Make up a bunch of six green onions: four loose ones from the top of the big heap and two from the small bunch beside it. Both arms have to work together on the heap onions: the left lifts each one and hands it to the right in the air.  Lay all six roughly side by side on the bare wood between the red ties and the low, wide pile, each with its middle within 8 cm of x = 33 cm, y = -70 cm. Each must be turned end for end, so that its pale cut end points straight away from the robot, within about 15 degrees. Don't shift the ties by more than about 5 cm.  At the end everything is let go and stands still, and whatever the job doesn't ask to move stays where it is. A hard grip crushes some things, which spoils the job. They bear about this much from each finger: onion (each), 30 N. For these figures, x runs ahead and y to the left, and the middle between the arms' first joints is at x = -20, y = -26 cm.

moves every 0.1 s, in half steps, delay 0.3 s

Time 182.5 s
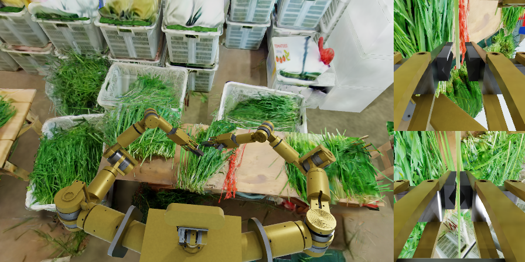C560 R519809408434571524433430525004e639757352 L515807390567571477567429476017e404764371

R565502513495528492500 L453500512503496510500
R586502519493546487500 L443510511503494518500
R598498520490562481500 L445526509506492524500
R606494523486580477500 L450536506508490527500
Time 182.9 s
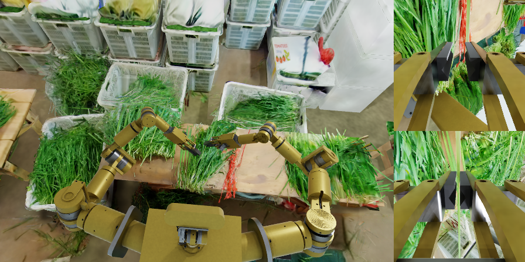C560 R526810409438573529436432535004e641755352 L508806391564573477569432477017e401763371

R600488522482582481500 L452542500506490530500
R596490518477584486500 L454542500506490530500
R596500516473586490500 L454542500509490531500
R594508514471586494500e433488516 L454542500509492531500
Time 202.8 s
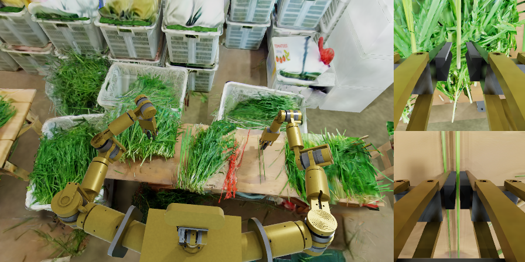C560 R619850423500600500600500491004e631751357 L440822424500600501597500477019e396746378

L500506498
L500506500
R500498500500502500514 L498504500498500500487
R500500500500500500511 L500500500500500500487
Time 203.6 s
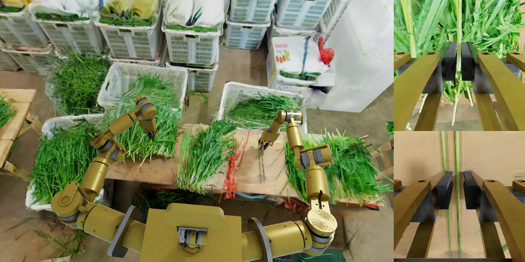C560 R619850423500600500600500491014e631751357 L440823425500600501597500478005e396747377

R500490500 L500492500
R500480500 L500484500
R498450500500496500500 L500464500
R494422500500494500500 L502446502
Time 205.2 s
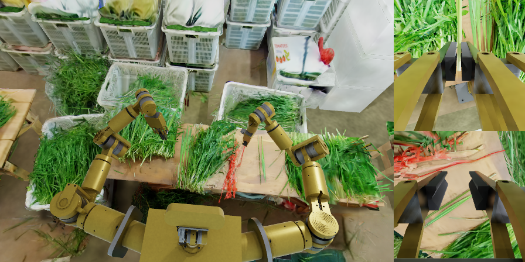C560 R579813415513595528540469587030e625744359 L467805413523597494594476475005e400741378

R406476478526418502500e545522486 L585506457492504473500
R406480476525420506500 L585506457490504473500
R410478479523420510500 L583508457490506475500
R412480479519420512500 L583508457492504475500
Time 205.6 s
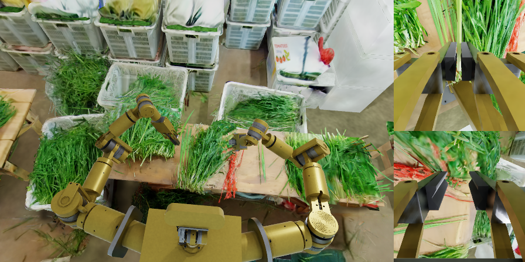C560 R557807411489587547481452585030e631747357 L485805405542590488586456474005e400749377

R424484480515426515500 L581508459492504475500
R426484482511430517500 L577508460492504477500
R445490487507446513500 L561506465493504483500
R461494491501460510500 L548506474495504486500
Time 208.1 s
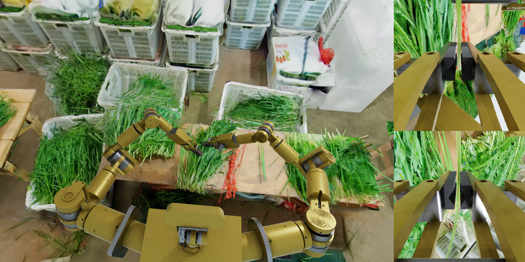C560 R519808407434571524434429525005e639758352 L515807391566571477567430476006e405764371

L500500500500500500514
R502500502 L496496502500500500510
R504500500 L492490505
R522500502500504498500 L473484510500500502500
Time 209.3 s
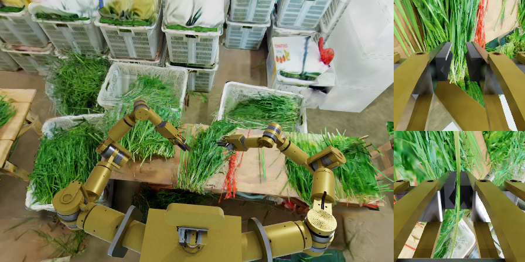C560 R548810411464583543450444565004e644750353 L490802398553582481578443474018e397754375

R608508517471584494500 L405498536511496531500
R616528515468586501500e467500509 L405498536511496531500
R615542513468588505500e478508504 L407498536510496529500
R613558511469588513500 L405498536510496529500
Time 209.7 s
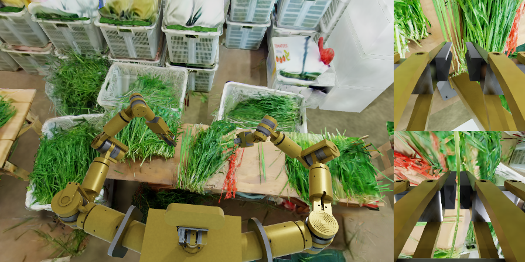C560 R574810415500593537499463593004e635744357 L469802405533594489590466472018e394746378

R613562511471586516500 L404498534510496529500
R619566510477588518500 L406500534508498523500
R617566510482590520500 L406500534506498520500
R607566507487586515500 L412504531503498512500
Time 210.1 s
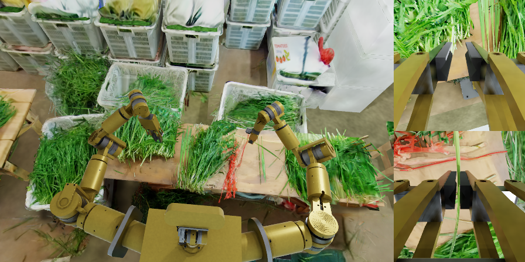C560 R599820419509599512562485577004e633745358 L449802412510599497596489474019e393740379

R591564507493586511500 L418510529
R565564505499570506500 L435524519
R536562499498554504500 L455534514
R520550494498530502500 L474538506
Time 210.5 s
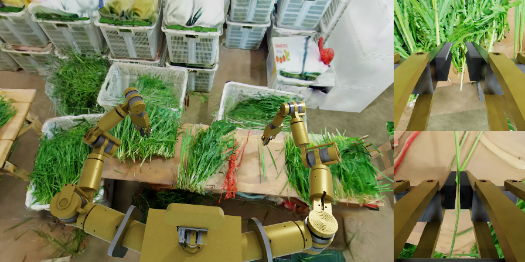C560 R621834423501600501598499521004e637746357 L430803419501600500596499473019e387739379

R503538494498512500500 L490538501
R500524494 L496526498
R496510496 L498516496
R498504498 L500508498
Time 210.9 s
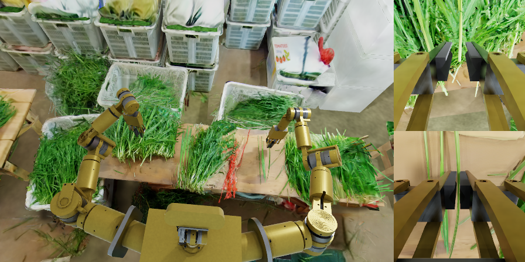C560 R628844423501600501600499493004e639749356 L424810421501600500597499475019e382742378

R498502498 L500504500
hold
hold
R496500498
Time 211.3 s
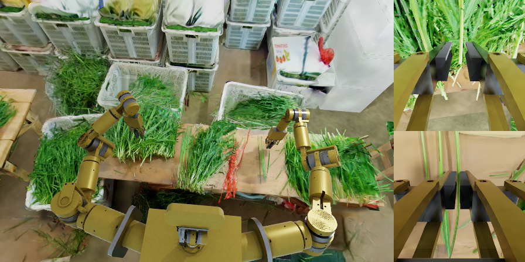C560 R627846423501600500600499493004e638750356 L424812421501600500597499474019e381744377

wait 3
R500506500 L500506498500502502500
R500512498 L504512498
R498514498 L504514498502504502500
R500516498 L504512498
R500516498500500502500 L502514498
R498516498 L500514498
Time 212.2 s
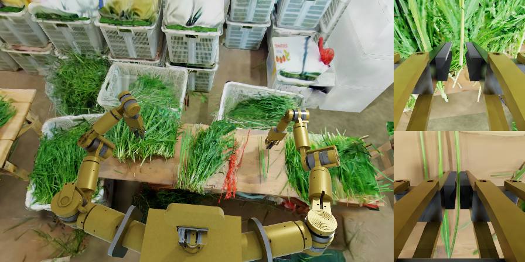C560 R627847423501600500600500493004e638751355 L424814421500600500596500473019e381745377

R500510498 L500510498
L500508500
L500506500
L500506500
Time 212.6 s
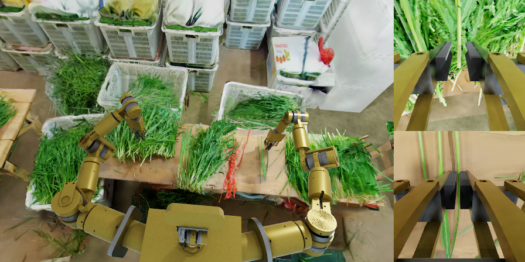C560 R627850422500600500600500493004e637752355 L425816421500600501596500472019e381747377

L500506500
L500506500
L500506500
L498506498
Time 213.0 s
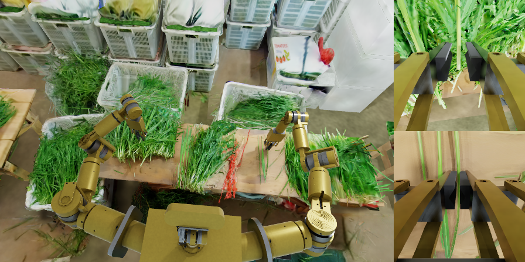C560 R627850422500600500600500493004e637752355 L425817421500600501596500472019e381747376

L500506498
L500504500
L500504500
L500506500
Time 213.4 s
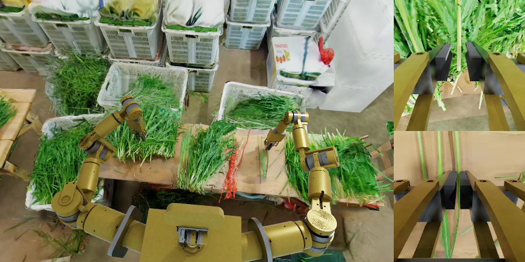C560 R627850422500600500600500493004e637752355 L425819421500600501596500472019e381748376

R500500500498500500514 L500504500500500500487
R500500500498500500511 L500500500500500500487
R500500500500500500507 L500500500500500500494
R500500500 L500500500
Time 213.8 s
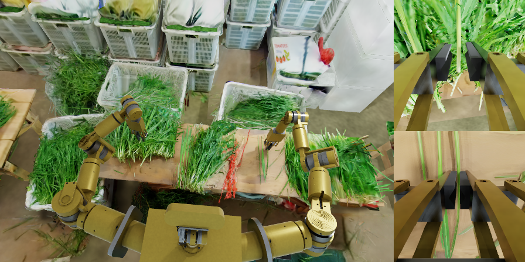C560 R627851422500600499600500493007e637752355 L424819421499600501596501472013e381748376

hold
hold
hold
R502490500 L502492500
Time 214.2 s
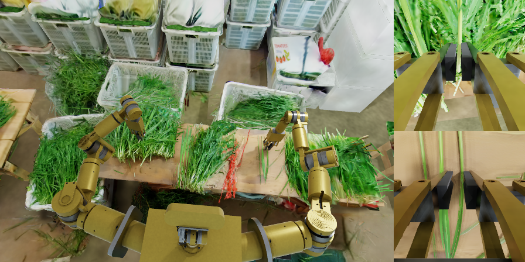C560 R626850422500600500600500493014e637751356 L423819421499600501596501473005e380748376

R500480500 L500486500
R496450500500498500500 L500464502
R494424500500494500500 L500444502
R478408502502478498500 L508434503
R462402497502462496500 L512434501
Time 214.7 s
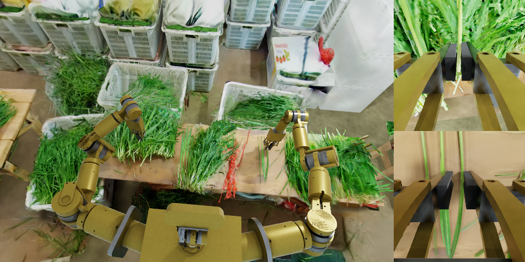C560 R626846421499600499600500494014e637749356 L423816420499600500596501472005e381746377

R437406493503444490516 L532444493502500498500
R415414491505430486516 L549454488500500494500
R399440488511422483511 L574478478497502486500
R393462487514418481500 L592498470495502482500
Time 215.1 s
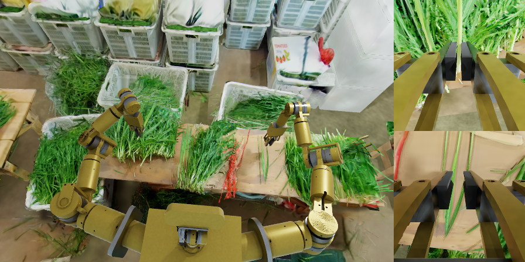C560 R619826419504600499598496521020e637744357 L426804420500600500596500473005e384740378

R394474483516416481500 L600506466492502479500
R390474483519418484500 L605508463492502475500
R390476481523418486500 L605510463492504475500
R390476481525418490500 L603512461492504475500
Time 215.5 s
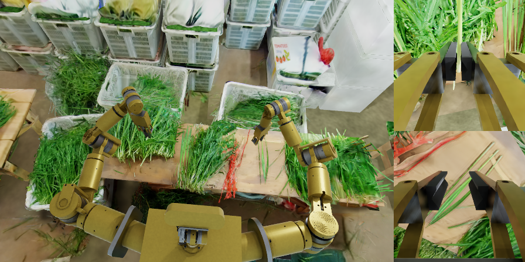C560 R597816417514598515566480572030e631743359 L445801414512599497595487472005e389740379

R392474481526416494500 L603512461490502473500
R394474481526418498500 L603512461490502473500
R396476483526420502500e531520489 L603510461490502475500
R398476482525420506500e543522484 L603512459490502475500
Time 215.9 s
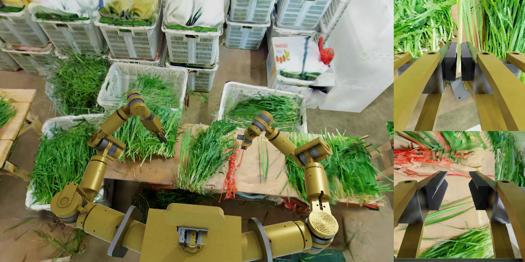C560 R572811412504592539509461592030e631746358 L467803407532594491590466471005e393746378

R396478479523420510500 L605510459492502473500
R402478482521422512500 L603512459490504473500
R410480485515426517500 L599512462490504475500
R418482485511430517500 L595510462490502477500
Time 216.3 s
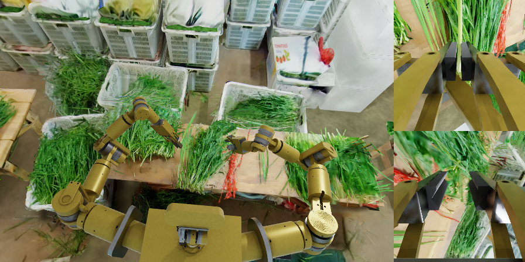C560 R547805407471583548456444570030e638749355 L490805400551585485581447473005e398754375

R439488493507446513500 L578508467493502483500
R456492498503462510500 L558508473495502488500
R474496500500478506500 L535504485497500492500
R488498503498492504500 L515504493
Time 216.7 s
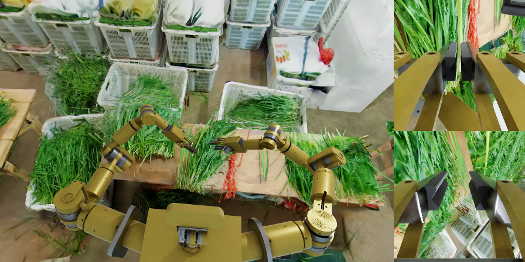C560 R529801402439573531434432532030e646753351 L510806393564574478570433475005e402761372

R496498504 L504502496
R499498506
R498498504
R500498504
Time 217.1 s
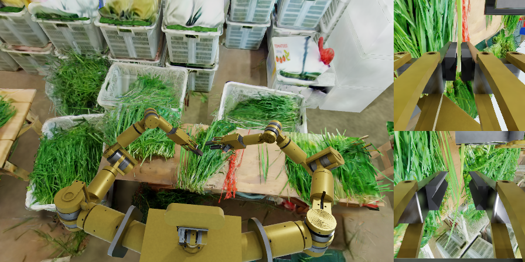C560 R525800402434571524433430525030e645754351 L515807391566571477567430476005e405764371

R500500506
R500500506
hold
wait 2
R496502502
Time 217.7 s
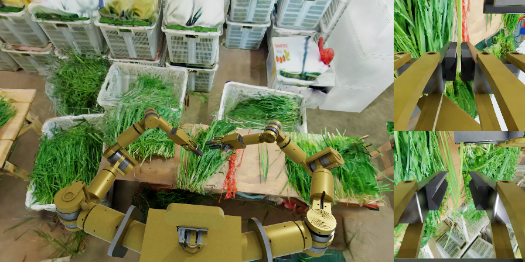C560 R525800402434571524433430525030e645755351 L515807390566571477567430476005e405764371

R492508505
R485516509
R477524514
R473526514
R473526512
R481520508
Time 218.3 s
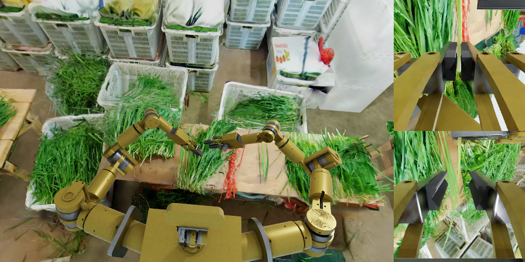C560 R522802405434571525434429525030e642756352 L515807390566571477567430476005e405764371

R488512505
R494506502500500500475
R498502500500500500475
R500500498500500500486
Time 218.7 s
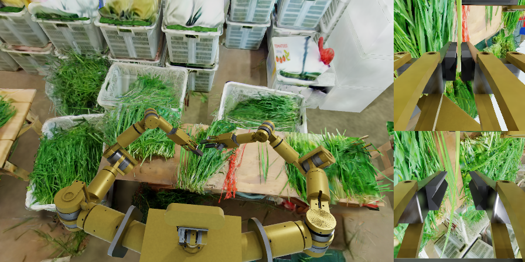C560 R518807407434571524434429525030e638758352 L515807390566571477567430476005e405764371

hold
hold
hold
R500500500500500500505 L500500500500502500515
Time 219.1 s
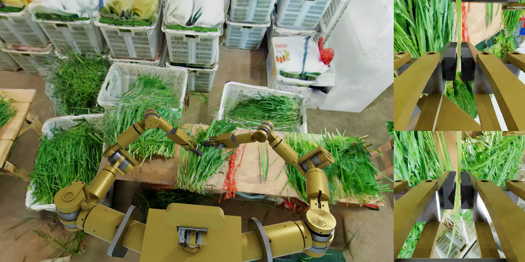C560 R518807407434571525434429525006e637758352 L515807391566571478567430476005e405764371

L500500500500500500515
R502500500 L496494502500500500510
R504500502 L490492503
R524500504500504498500 L473482512
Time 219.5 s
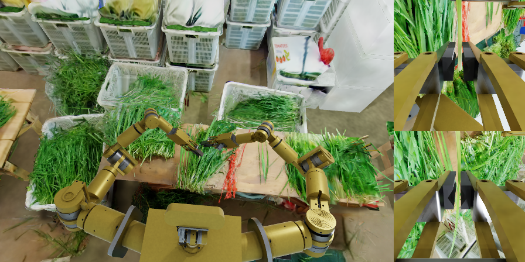C560 R518807407434571525434429525006e638758352 L515807390566571477567430476018e404764371

R543500507500508496500 L453476518500498502500
R575500514497528492500 L426476530503494510500
R602500518493546487500 L405478538505494516500
R620498520488564481500 L393486543506492524500
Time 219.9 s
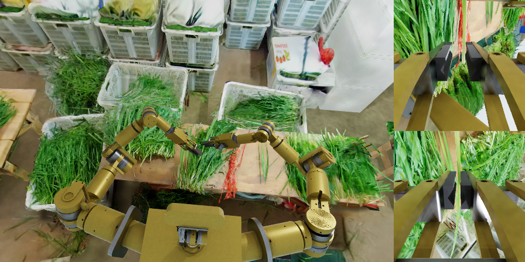C560 R522807407435572526434430527006e640757352 L509804392566572477568430476019e401762372

R628496521484580479500 L389494543506490530500
R624492522482582479500 L389498541508490529500
R620490520479584484500 L389498543508490529500
R618496518475586490500 L387498541507490532500
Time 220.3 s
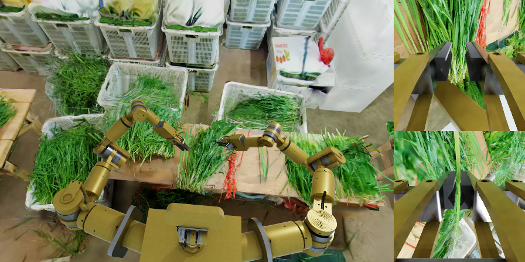C560 R548809411464583543450444566006e644750353 L487802399553583482580444478019e394755375

R616508517471586494500e453488516 L389496541509488531500
R618528516468588501500e471500508 L389498541509490531500
R616542515470588506500 L389498541507490532500
R624554514471588512500 L389498539506488530500
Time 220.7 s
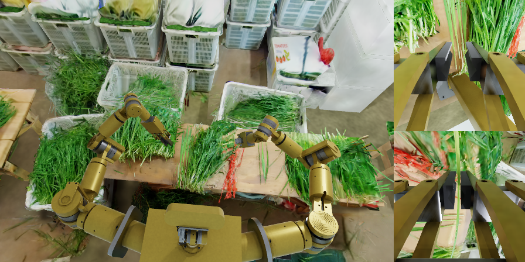C560 R576810415501593537499463593006e636745357 L463802407533594491592466483019e389748377

R624562514473590516500 L389498539506490530500
R627566512477590518500 L389500539506492526500
R625566512482590520500 L391498537506492520500
R615564511489590515500 L397504535503496512500
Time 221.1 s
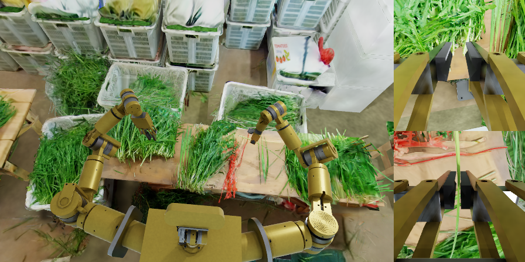C560 R602820419509599512562485577006e635744357 L438803415511599497599489489019e385742378

R599564508495588510500 L404510532
R569564504497570506500 L426522522
R540562501498554502500 L447532516
R520548498500532500500 L470536506
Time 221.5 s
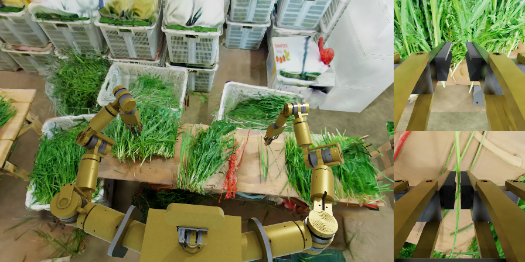C560 R625834422500600501598499521006e639746356 L417804423501600500600499490019e379740377

R506538496500514500500 L488538501
R502524496 L496528498
R500510498 L498516498
L500508498
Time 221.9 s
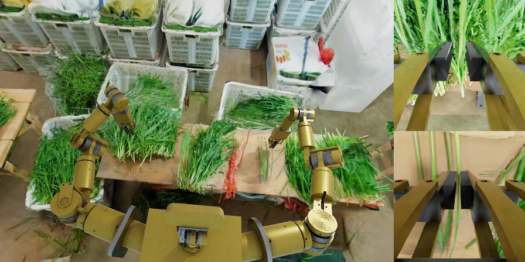C560 R632844422500600500600500493006e641749355 L410810425501600500600499492019e373743376

L500502498
hold
hold
R498506500 L502504500500502502500
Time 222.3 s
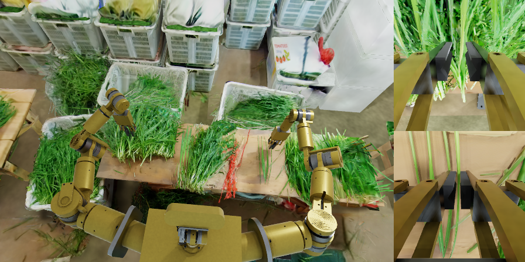C560 R632846422500600500600500492006e641750355 L410813425501600500600499492019e373744375

R500512500 L504510500500506502500
R500516498 L506512500500508500500
R500516498 L506514500500508500500
R500514498 L504514500
R500514498 L502512498
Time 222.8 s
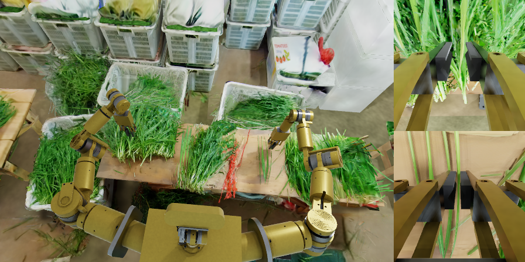C560 R632847422500600500600500492006e640750355 L410814425500600500599500488019e373745375

R500510500 L500510498
Re492496505 L500508500
L500506500
L500504500
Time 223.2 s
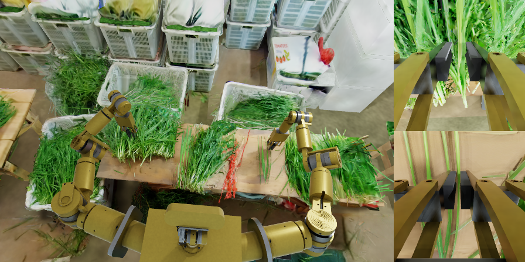C560 R632850422500600500600500492006e640751355 L411816425500600500599500486019e373746375

L500506500
L498506498
L500506498
L500506500
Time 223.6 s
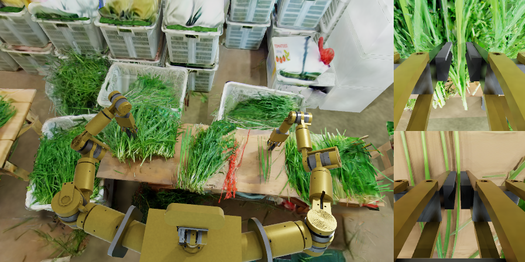C560 R632851422500600500600500492005e640751355 L411817425500600500599500486019e373747375

L500506500
L500506500
L500500500
L500500500
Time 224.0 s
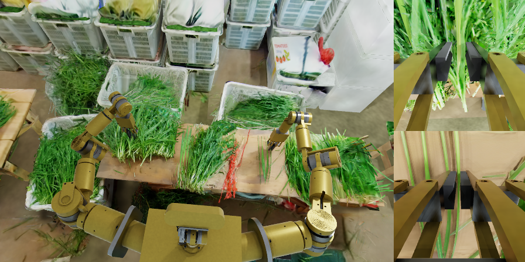C560 R632850422500600500600500492005e640751355 L411818425500600500599500486019e373747375

L500500500
L500498498
L500496498
hold
